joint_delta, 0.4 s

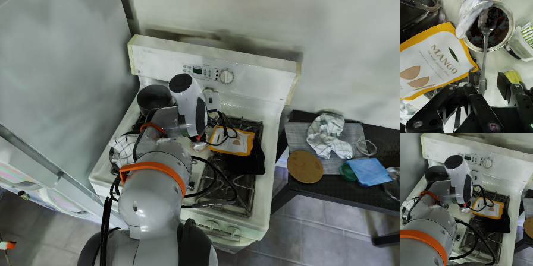R joints 38 22 -32 -101 -4 136 44, 712 74 137, 31 -19 -93, 53 85 1, 35. Camera 179 -9 891, 53 11 -84, 21 -98 0

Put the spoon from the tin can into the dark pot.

R454585522548538536476501
